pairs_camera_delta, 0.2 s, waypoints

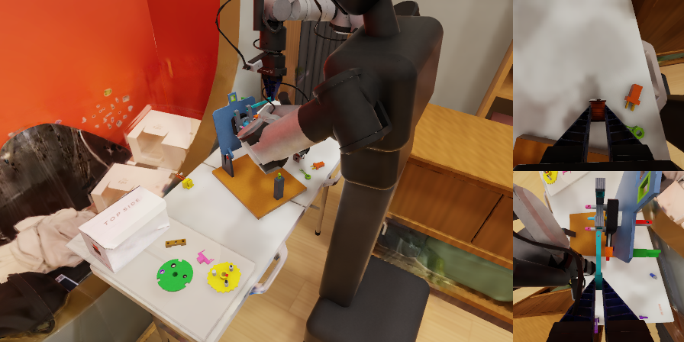R 50 -257 1266, -7 93 37, -64 -32 70, 14. L 166 -64 1401, 33 38 86, 76 44 -48, 26. Camera 942, 0 -73 -68

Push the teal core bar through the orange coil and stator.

R: position x=+0 y=+0 z=+0 rotation rx=+0.1 ry=+0.4 rz=+0.0 grip=-14 | L: position x=-34 y=-67 z=-79 rotation rx=+11.2 ry=-2.4 rz=+9.5 grip=-26
